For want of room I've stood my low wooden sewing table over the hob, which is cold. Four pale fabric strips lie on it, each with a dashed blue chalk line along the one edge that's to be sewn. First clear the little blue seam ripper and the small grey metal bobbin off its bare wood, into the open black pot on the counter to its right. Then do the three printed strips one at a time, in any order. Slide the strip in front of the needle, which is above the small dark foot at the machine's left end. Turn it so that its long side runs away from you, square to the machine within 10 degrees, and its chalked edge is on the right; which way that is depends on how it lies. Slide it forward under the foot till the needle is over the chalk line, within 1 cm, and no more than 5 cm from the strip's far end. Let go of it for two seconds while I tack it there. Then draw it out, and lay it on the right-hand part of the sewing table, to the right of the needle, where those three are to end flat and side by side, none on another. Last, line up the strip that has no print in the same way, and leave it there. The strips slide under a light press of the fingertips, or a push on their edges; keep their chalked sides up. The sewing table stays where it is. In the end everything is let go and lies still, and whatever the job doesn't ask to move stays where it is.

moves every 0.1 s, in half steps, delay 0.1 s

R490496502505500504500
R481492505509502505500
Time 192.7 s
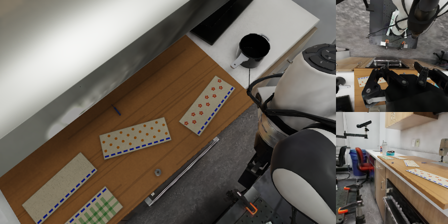C568 R548655276499597477433482428088e607594188

R454482511521504512491
R433472514530506517491
R417464511536508522487
R413464508539510525494
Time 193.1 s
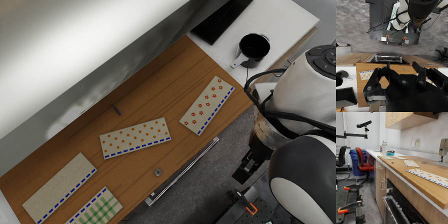C568 R542653279494599486433486427078e608595187

R411466506539510528489
R412468505540510531494
R414470506540510531489
R415470505538510529494
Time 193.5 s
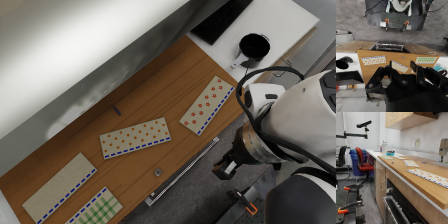C568 R528646283482598507432493427066e610598182

R417472506538510529489
R424474504534508528494
R442482501526508522495
R452486499520506520493
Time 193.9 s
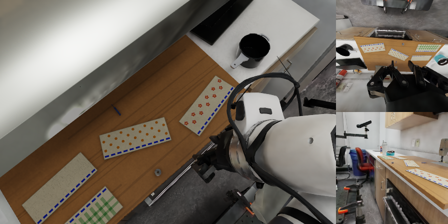C568 R516641286470592526430498428054e612601177

R457488498519506518493
R462490499516504516493
R467492496514504514500
R473494495511504512500
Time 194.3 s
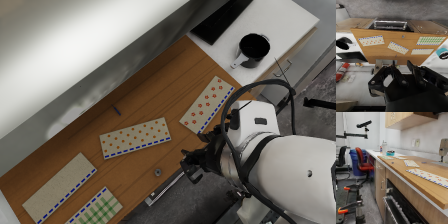C568 R510638287465586536429500430047e613602175

R480498493507504511500
R481498492507502511500
R481498495507502511500
R480498493508502509500
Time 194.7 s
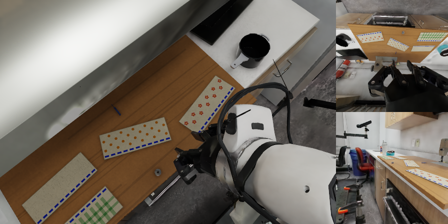C568 R507637288462583540428501430047e613603175

R481498492508502509500
R486500491505502507500
R492502491502502507500
R496504489
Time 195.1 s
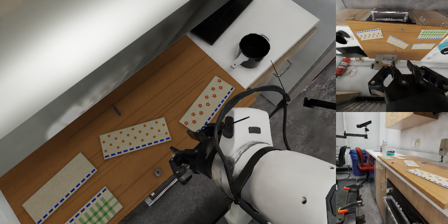C568 R505636288460581543428502430047e612603174

R498504490
R498504490
R498504490
R498504490
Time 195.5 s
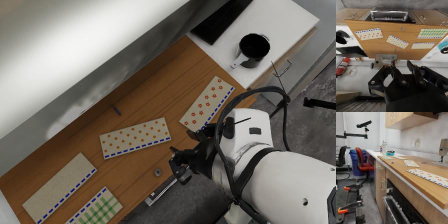C568 R504636288459580543428501431047e613603174

R498502493
R500500494
hold
hold
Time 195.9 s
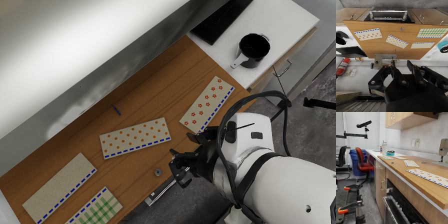C568 R504636287458580543428500431047e613604173

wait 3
R496512502498500496500
R493522502497500495500
R489546504492500491500
R485566506489500488500
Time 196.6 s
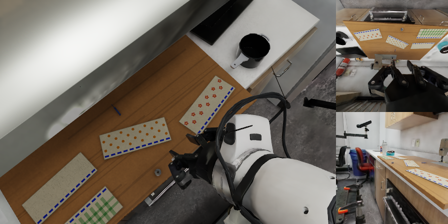C568 R504638286459580543428500431047e613604173

R479582506486500486500
R475590508484500484500
R474590509483500486500
R474590509483500486500
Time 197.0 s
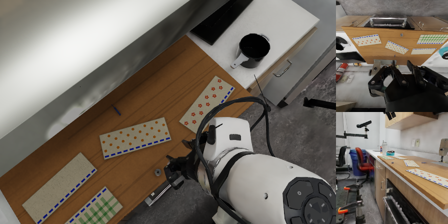C568 R502650286465586538428501431047e610600177

R474590509482500485500
R472590508483500483500
R472590508484500484500
R471588510484500484500
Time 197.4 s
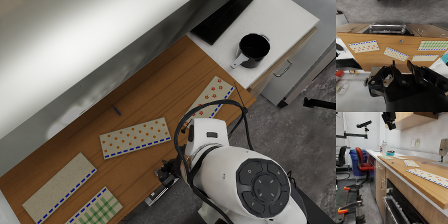C568 R500664286472591530428500431047e603594183

R473588511484502484500
R473588511483502483500
R471586512483500483500
R470584514481500482500
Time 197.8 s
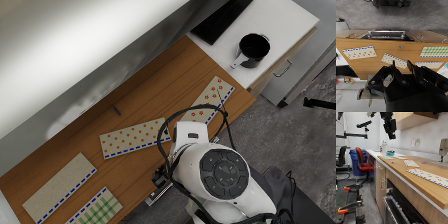C568 R497678286479595523428500431047e596589191

R469582515481500482500
R469576515481500482500
R473560517484500484500
R475550518486502486500
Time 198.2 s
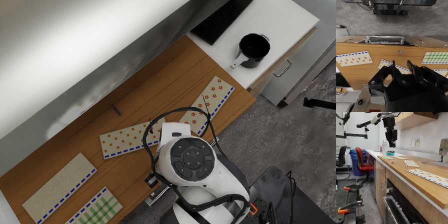C568 R494690285486598514428500431047e586586201

R479542516486502486500
R483534514487500484500
R487530512489500485500
R491524514490500487500
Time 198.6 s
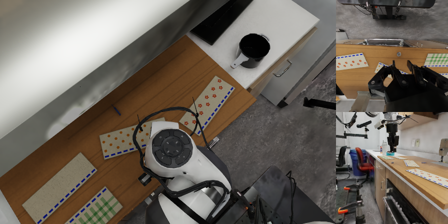C568 R491696286490599508428499431047e580584208

R497518513492500488500
R498516512493500486500
R498514512492500485500
R498514512492500485500
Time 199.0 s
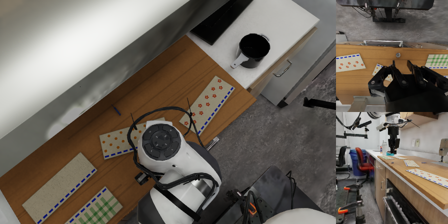C568 R489700286494600504428498431047e575584213

R498512514493500486500
R503508515495500488500
R506504515498500490500
R508500515499500492500
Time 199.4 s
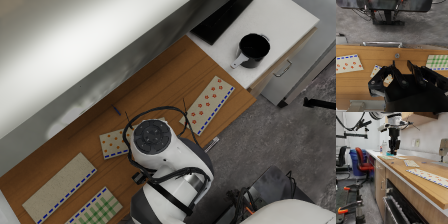C568 R487702285497600500428498431047e573584216

R510498513499500492500
R510498513499500492500
R508498515501500493500
R505500512
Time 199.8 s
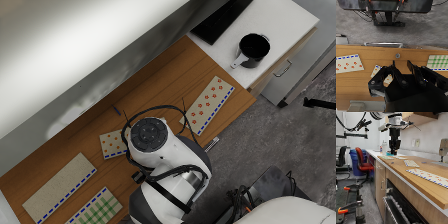C568 R488702286499600500428499431047e572584217

R503502505
hold
hold
hold
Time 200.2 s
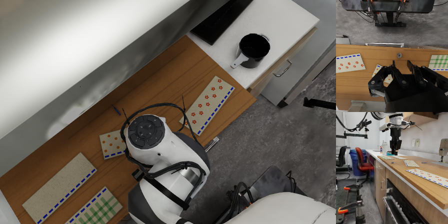C568 R488702287501600500428500431047e571585218

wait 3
R503508500
R504518498
R507538495
R508554494
R505556494
R504552495
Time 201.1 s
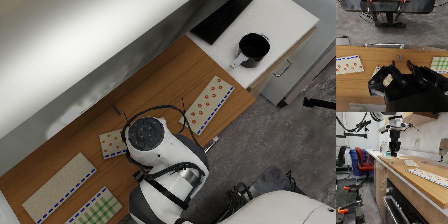C568 R489706286502600499428501431047e570585219

R501544498
R500538500
R500528500
R500526500
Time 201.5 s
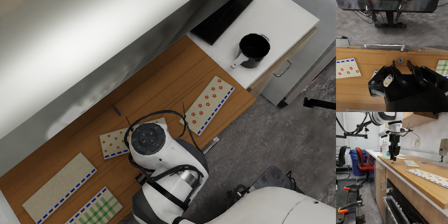C568 R490712286502600499428501431047e568585221

R499524502
R499526502
R499522502
R499520502
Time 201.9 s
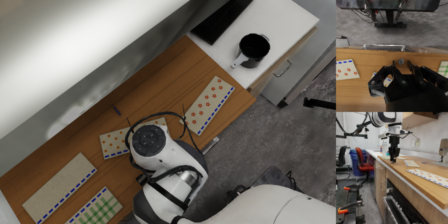C568 R490714286502600499428501431047e567585222

R499520502
R499516502
R500512500
R500510500502502504460
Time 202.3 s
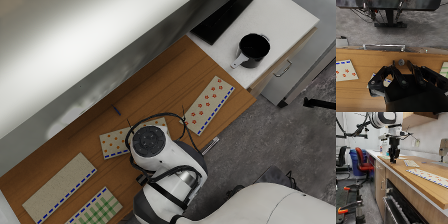C568 R490716286502600499428501431047e566586223

R500508500502502504460
R500508500502500504460
R500508500502500504466
R501506498502500504476
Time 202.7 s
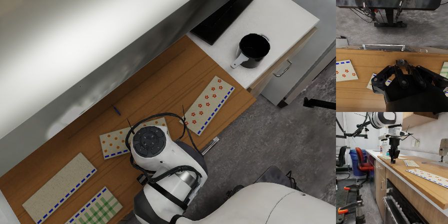C568 R490716286501600499428501431023e566586224

R503508497500500503481
R503508497502500501481
R504508495500500500481
R504508495
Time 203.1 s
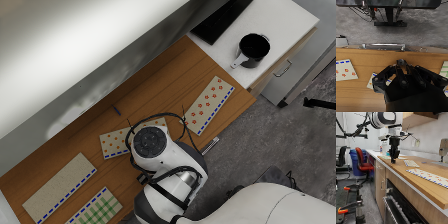C568 R489716286501600500428500431020e566586223

R504508495
R504506495
R504508495
R504506495
R504508495
R504508495
R504506495
R504506495
R504508495
R504508495
R504508495
R504496495
R504484495
R507456498
R507428501
R520410514
R530404530
R545424549499500502490
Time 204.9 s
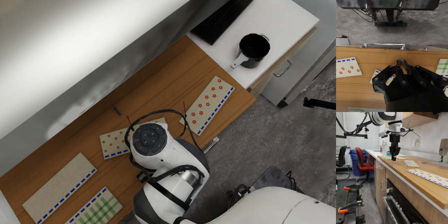C568 R490710288501600501427501432020e569585221

R558448562
R563470568
R563482571494498500490
R562486573
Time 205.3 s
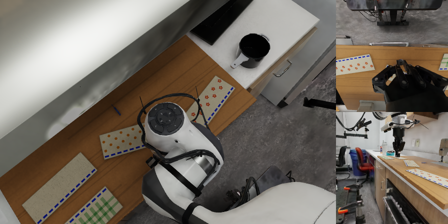C568 R498703297500600502426501433020e573584218

R558488575
R556490576496496499490
R555492578497496497490
R557494579497496497490
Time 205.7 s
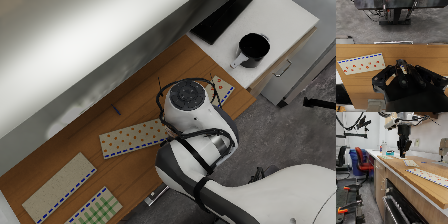C568 R506702307499600501425500434020e573584220

R555494580497494497490
R557494582494494498490
R557492582494494498490
R557492582494496498490
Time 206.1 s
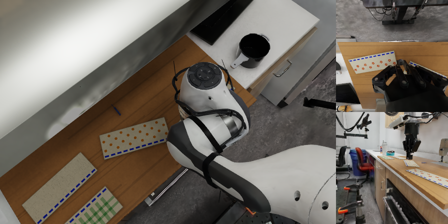C568 R516702319499600502424501435020e573585225

R555494583496496499490
R555494583497496497490
R557496582496494499490
R557496582496494499490
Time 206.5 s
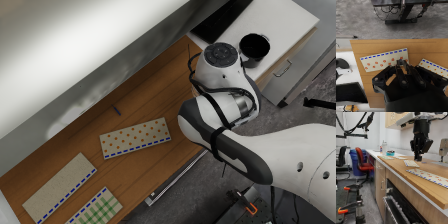C568 R525701331500600502423501436020e572586231

R557496582496494499490
R555494583496496499490
R554494582496496499490
R551494582494496500490
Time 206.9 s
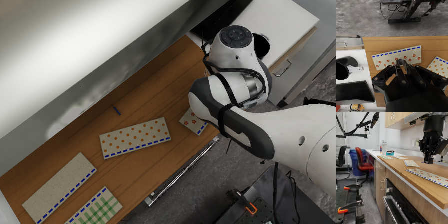C568 R535701342500600502423502436020e571588237

R551496582494496500490
R550496584493496502490
R548498582493496502490
R547498584495496503490
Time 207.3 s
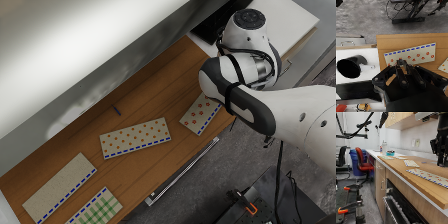C568 R544701354502600502423503437020e570590244

R547498584495496503490
R547498584495496503490
R549496585495496503490
R549496585495496503490
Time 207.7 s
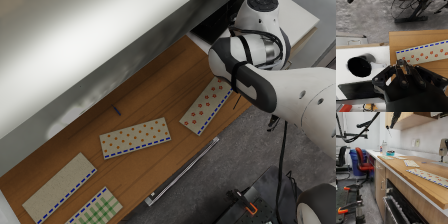C568 R553701365502600502422503437020e569594252

R547498587495496503490
R546498585495496503490
R544498587495496503490
R544498587496496505490
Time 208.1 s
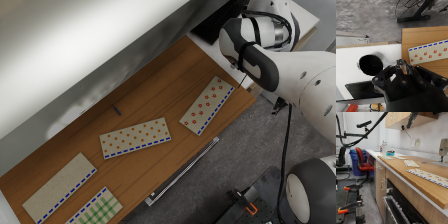C568 R561701375502600502421503438020e569598260

R546498588496494505490
R546500588496494505490
R545500590496494505490
R545502590497494503490
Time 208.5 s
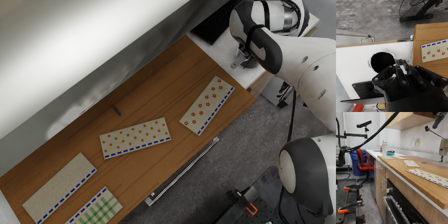C568 R572700388502600501421502439020e571606270

R542502590497494503490
R534522581497494503490
R525542570497494503490
R508564549497492503490
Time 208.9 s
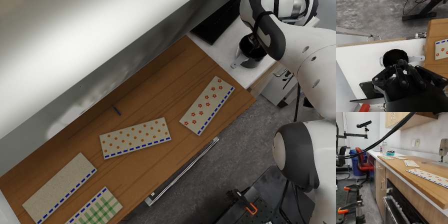C568 R580701398502600501420502440020e574615278

R494570532496492502490
R485556518497492503490
R481544516499492504490
R481534513502492504490
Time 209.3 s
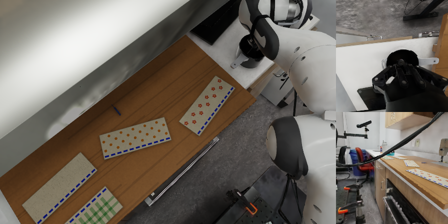C568 R583712402502600499420501440020e575624284

R481530513502492504490
R483528511502492504490
R482524509502492504490
R482518509502492504490
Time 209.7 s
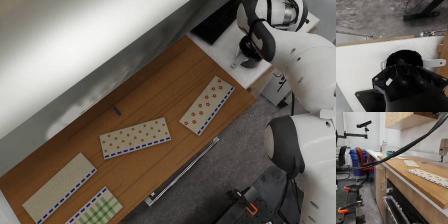C568 R583716403502600499420501440020e574626285

R482518506502492504490
R481518505500492506490
R481520505500492506490
R481518505500492506490
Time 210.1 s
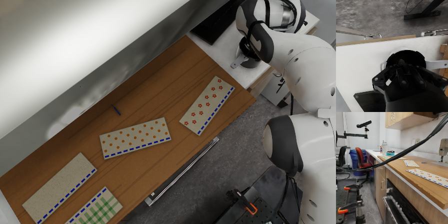C568 R583719403502600499420501440020e574627286

R481512505502492504490
R481506505502492504490
R482502503502492504490
R482502503500492506490
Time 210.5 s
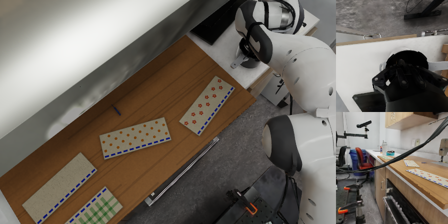C568 R583721403502600499420502440020e574628287

R480502502500492506490
R483502501500494503490
R489502501
R493502502
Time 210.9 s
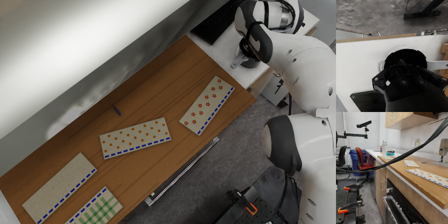C568 R581721404500600499422500438020e574628287

hold
hold
R504500501
R504498501
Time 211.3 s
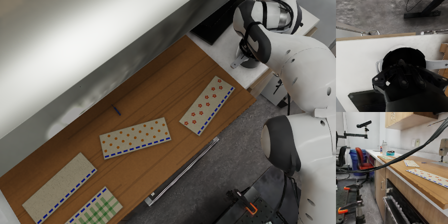C568 R580721404500600499422500437020e574628287

R504498501
hold
hold
hold
hold
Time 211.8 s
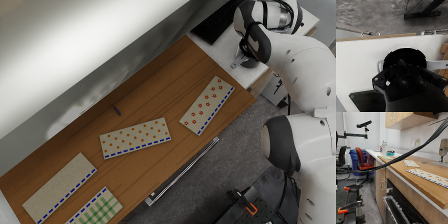C568 R581721404501600500422500437020e574628287

hold
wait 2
R500500500500500500514
R500500500500500500510
R500500500500500500510
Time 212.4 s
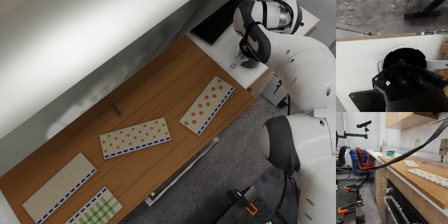C568 R581721404501600500422500437024e574628287

hold
hold
hold
hold
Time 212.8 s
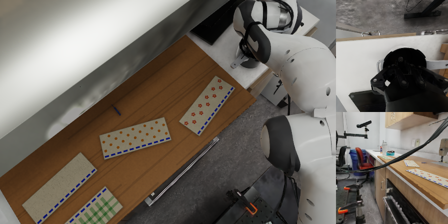C568 R581721404501600500422500437030e574628287

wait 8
R500490500
R500478500
R500452500
R501428496
R499410489
R497398485
